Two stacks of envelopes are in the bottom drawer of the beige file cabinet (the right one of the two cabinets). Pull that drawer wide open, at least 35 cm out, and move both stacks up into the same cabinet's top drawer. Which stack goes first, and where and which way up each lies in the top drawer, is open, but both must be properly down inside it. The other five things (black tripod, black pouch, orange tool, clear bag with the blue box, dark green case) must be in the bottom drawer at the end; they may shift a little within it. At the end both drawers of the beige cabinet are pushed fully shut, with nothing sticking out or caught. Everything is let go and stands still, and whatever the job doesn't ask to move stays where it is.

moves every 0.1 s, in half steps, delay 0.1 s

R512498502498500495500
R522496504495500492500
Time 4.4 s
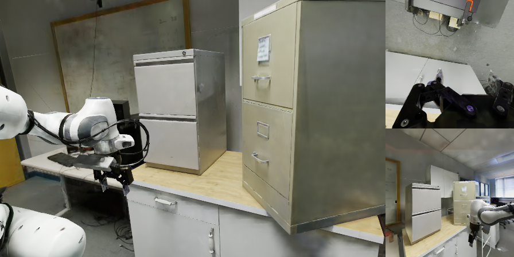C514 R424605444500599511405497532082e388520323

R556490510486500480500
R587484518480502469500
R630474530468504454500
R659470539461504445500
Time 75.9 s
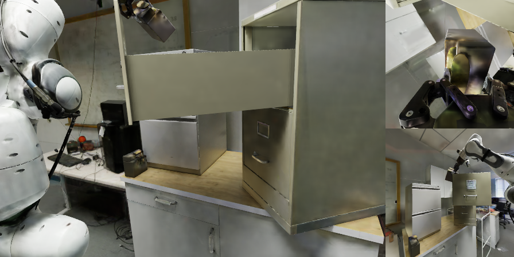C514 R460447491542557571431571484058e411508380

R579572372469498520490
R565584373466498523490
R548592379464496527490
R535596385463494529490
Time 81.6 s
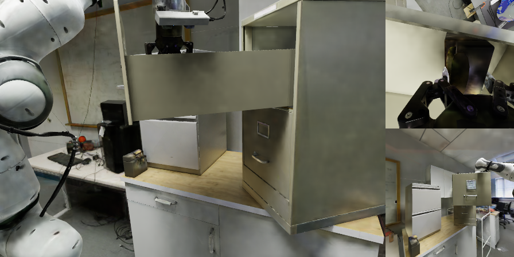C514 R482506434493598520409502459068e414507363

R505494504499502504505
R507492505
R504492506
R500494504
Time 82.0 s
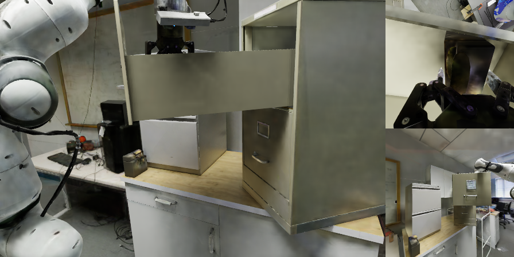C514 R482506434492598518409500459077e416507365

R499496502
hold
hold
hold
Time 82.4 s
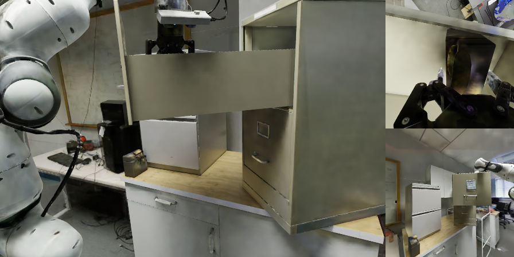C514 R482505435492598519409500460077e416507366

R497498497
R498494495
R498464495506500500500
R499434497510502497500
R498396512522506487500
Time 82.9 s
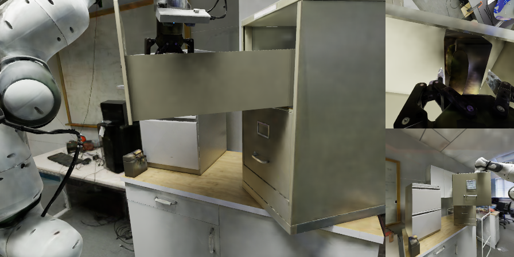C514 R481503434491597520409500459077e417507367

R496370526530510477500
R495356558539518470500
R496350584546526468500
R497356614551534472500
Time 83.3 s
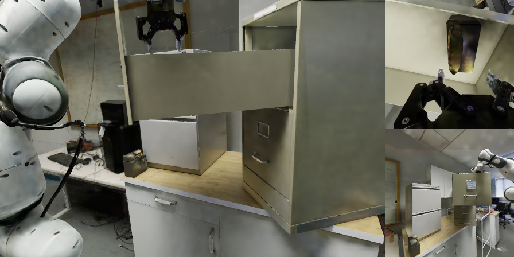C514 R479485439501593536408515465077e419508370

R491362636553536477500
R477376650552538486500
R470386651550538491500
R451404651546536498500
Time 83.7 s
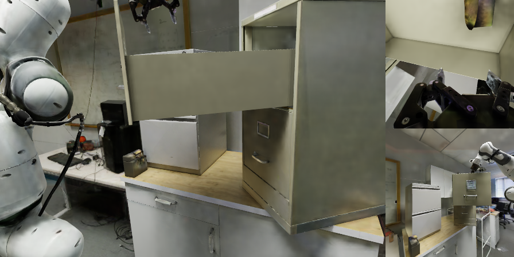C514 R476464458518579559406531487077e417508372

R438416647544534504500
R418434644540530509500
R404446641534526511500
R390472634525520514500e476504536
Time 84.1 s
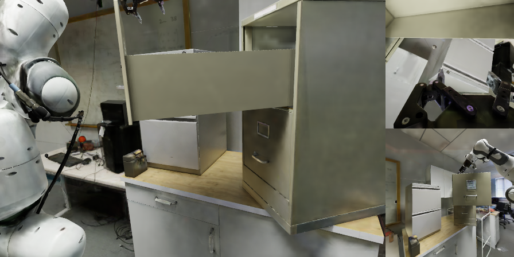C514 R464452481525565572404527508077e415508377

R379492627518516513500
R376516618510514512500e474506535
R374534613505512510500
R380560608498512510500
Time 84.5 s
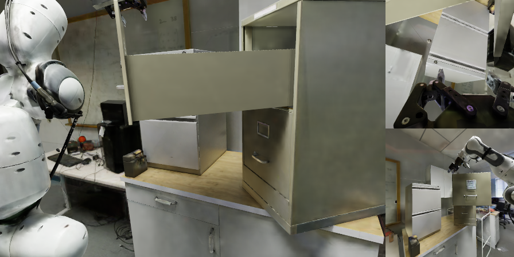C514 R444452500524562575403517517077e411509383

R385578606494512511500
R405602605488512510500
R420618604484512509500
R440634601482514508500
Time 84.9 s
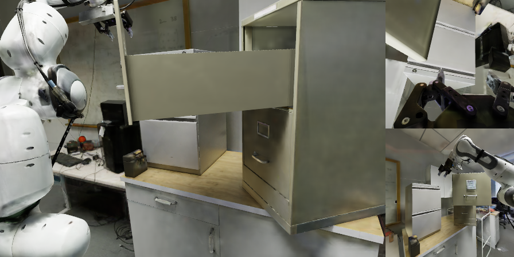C514 R426465516521568570402509520077e408511390

R452642599480514507500
R462648595481514506500
R466648594483514506500
R472650592483514504500
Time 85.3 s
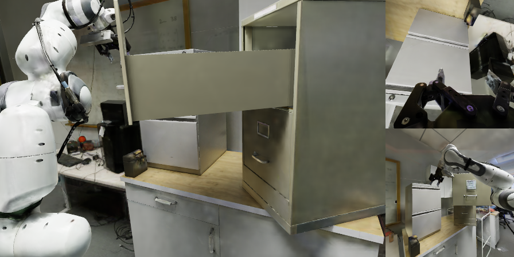C514 R418488531519577560403504525077e406514399

R474650591486514503500
R477652590486514503500
R477654588489514502500
R479656584489512502500
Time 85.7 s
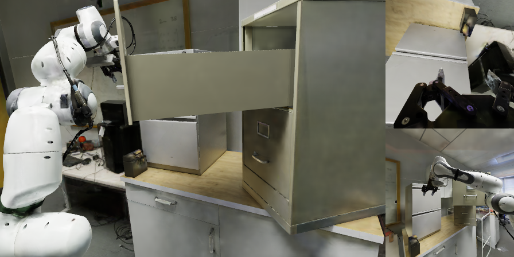C514 R414513544518584550405502532077e406519408

R480658582491512501500
R480658580494512500500
R482658576494514500500
R483660573494512498500
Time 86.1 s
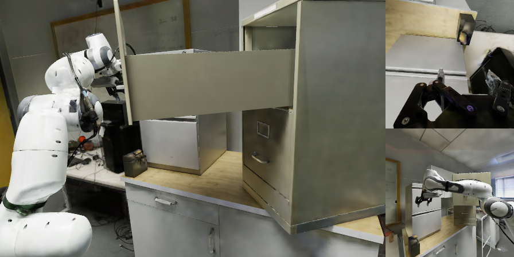C514 R410538557517589543407500538077e405525417

R484660571496512499500
R486662570499512497500
R490664567499512497500
R493666559500510496500
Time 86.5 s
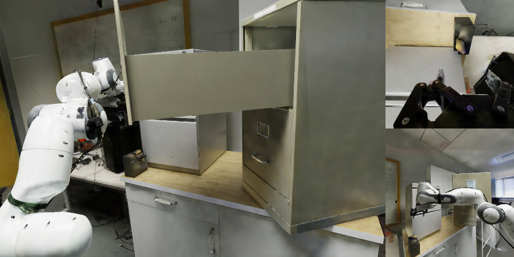C514 R407565567517591537410499544077e404533425

R494666555501508496500
R500648545502506494500
R504632534504502495500
R507592522505500493500
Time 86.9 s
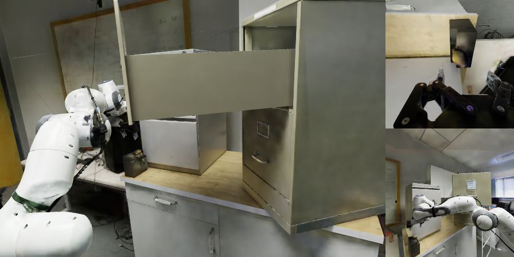C514 R406591575518592535413498548077e404541431

R507560511505500493500
R506524502503498493500
R503504499503498493500
R503494499505498493500
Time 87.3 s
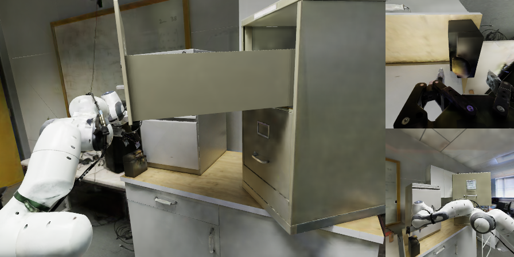C514 R406602577518592535413498549077e404545434

R503494499505498493500
R503494497503498493500
R501494496503498493500
R500496494
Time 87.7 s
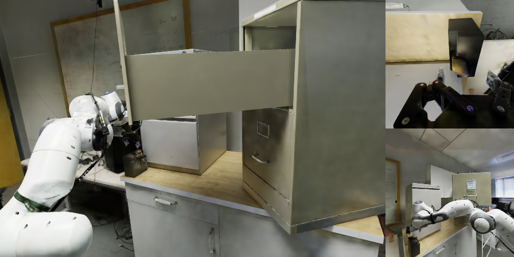C514 R407602578519592536413499549077e404545433

R498496493
R499494491
R501494492
R502496494
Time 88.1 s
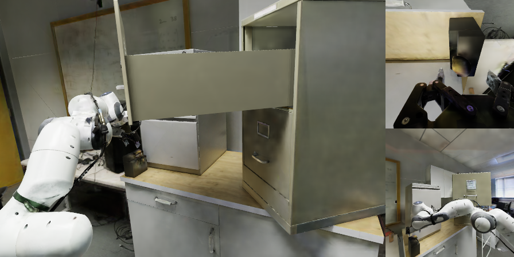C514 R407601577521591536413500549077e404543433

hold
hold
R501502503
R500502504
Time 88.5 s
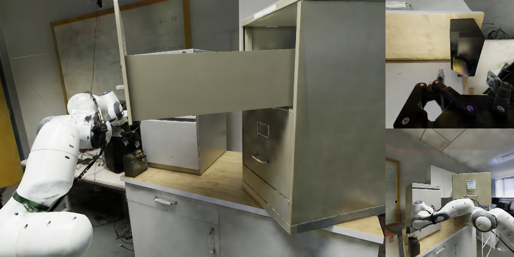C514 R407601576521591536413501549077e404542432

R500502504
R500502504
R500502504
R500502504
R500502504
R500500504
R500502504
R500502504
R500500504
R500500504
R500510506
R497518507499498502500
R495538519494494504500
R491554531492492505500
R489564530491490507500
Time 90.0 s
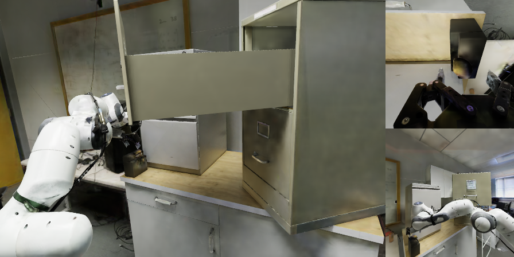C514 R407604578521591536413501549077e404544433

R487570523491490507500
R489560513493492506500
R490546505493494506500
R489534502496494505500
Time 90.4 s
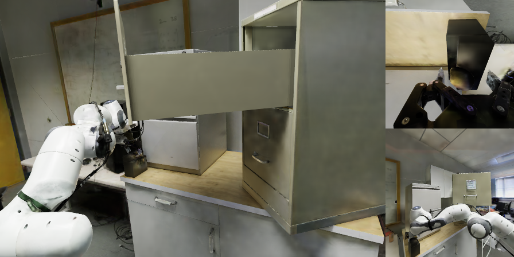C514 R407615581520592533412502548077e404552438

R489530502498494506500
R489528502498494506500
R489528500498494506500
R490518498498494506500
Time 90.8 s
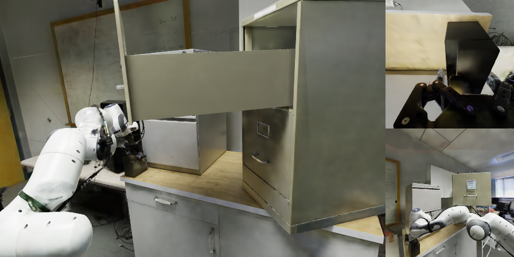C514 R407619581519592533412502547077e404555439

R491510496498494506500
R491504496499494504460
R489500496499494504460
R489500494499494504460
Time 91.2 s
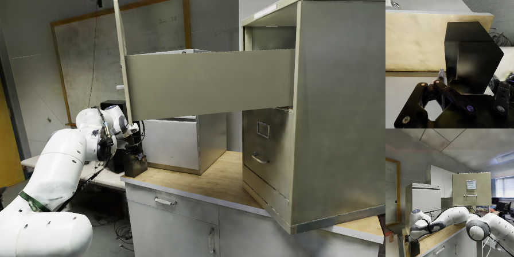C514 R407621582519592533412501547071e404556439

R489504494499494504460
R489504494498494506460
R489504494498494506460
R490504492498496506460
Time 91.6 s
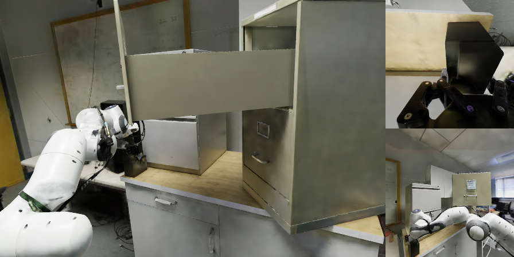C514 R407621582519592534411501546066e404555439

R490504492
R490504492
R490504492
R492504493
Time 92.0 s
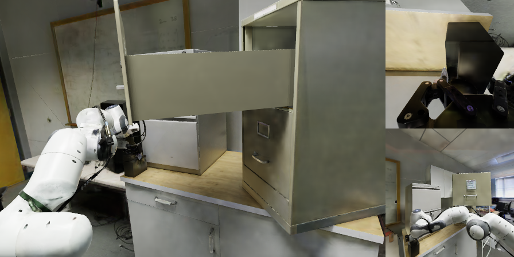C514 R407621582517593534411500545066e405555439

R492504493
R492504493
R494504493
R494504493
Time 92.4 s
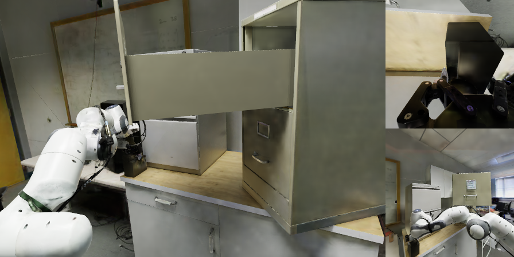C514 R406621582517593534410500544066e405554439

R494504493
R495504496
R495504496
R497504497
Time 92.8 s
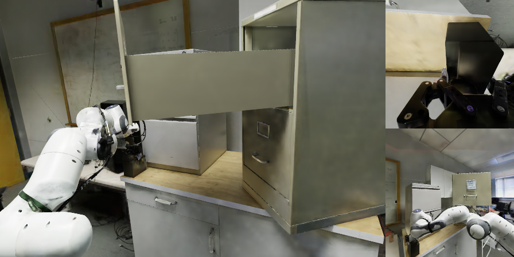C514 R406621581516593534410499544066e405554439

R497504497
R499494497
R499484497
R499454497
R503424499
R508376495500496494490
R518332492502490488490
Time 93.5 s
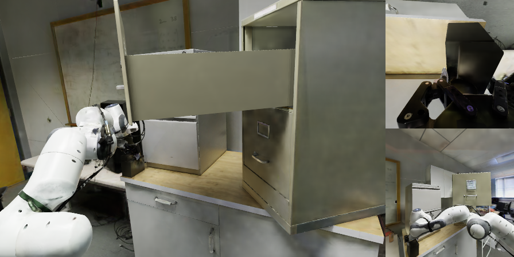C514 R404619580514594532410498544066e404553438

R524300481504484484490
R528288472505480482490
R527288463506478479490
R528292455505476476490
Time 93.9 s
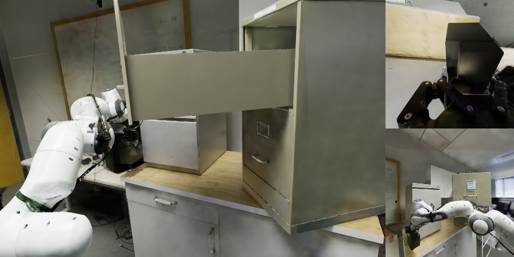C514 R404596577515593534407501537066e404546435

R530298449505474474490
R532302444506474472490
R535304441507474471490
R537306435508476469490
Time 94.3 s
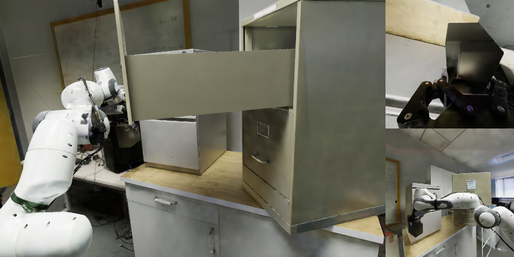C514 R404569571516591539403507523066e404536428

R541306432510476467490
R542308428511476466490
R544308425512476464490
R544308423513478464490
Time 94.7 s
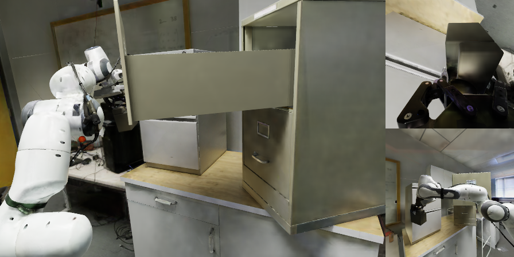C514 R404544562519587546402516509066e404527419

R547310422514478463490
R549310420516480463490
R552312419516480463490
R555312418518482464490
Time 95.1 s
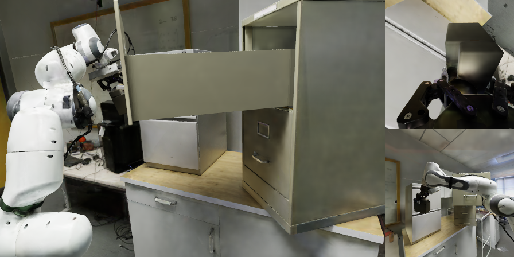C514 R406519552522581555404529496066e403520409

R559314418519484462490
R562314415519484462490
R569316413520486463490
R576318411520488465490
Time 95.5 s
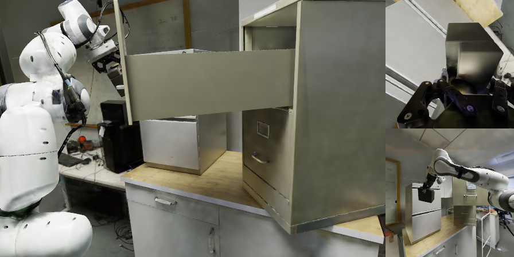C514 R409495541525573564410543487066e404514400

R591320413521492467490
R602322412523492468490
R618332414523496472490
R631340415522496476490
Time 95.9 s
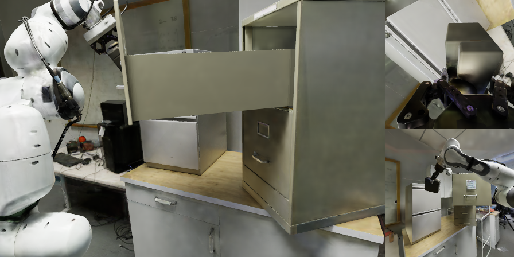C514 R417473528529564572418555484066e405511392

R640352412522498483490
R647362410521498484490
R645380399518500487490
R642392391514500490490
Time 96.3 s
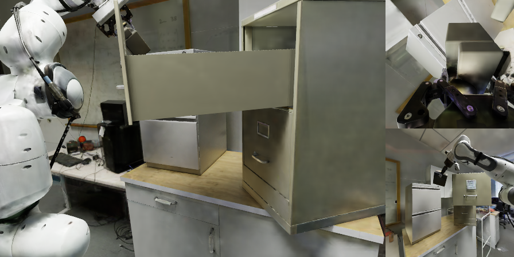C514 R433457515530557576422561485066e408509386

R635418376508500497490
R629442363500500500490
R622474352493500506490
R616492347489498511490
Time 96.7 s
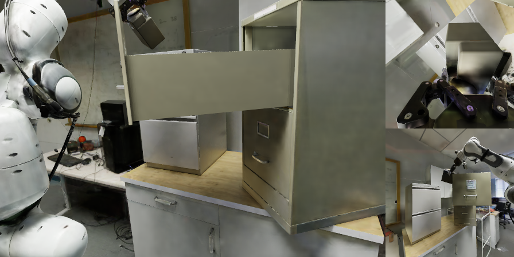C514 R451450499527557578421560484066e411508380

R607516348485494516490
R600532350483492521490
R581546372483490523490
R562554393482488525490
